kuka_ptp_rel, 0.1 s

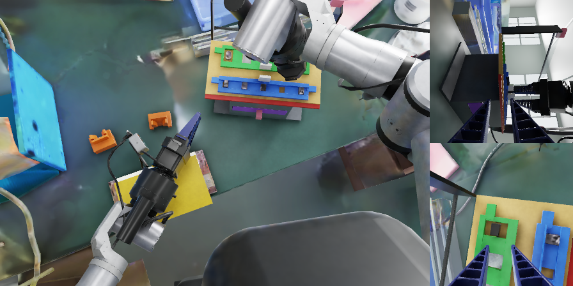R joints -85 -33 72 -62 -60 93 56, 501 -209 150, 14 -46 -88, -98 8 -20, 28. L joints -5 25 -35 -83 10 -25 -8, 417 37 105, 82 -57 0, 0 0 100, 27. Camera 152 36 919, 24 -4 -97, -15 -99 0

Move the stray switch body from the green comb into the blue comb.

R: PTP_REL {A1 -0.11, A2 0.51, A3 -0.10, A4 1.48, A5 -0.18, A6 -0.11, A7 0.55}
R: GRIP(26.7)
L: GRIP(28.3)
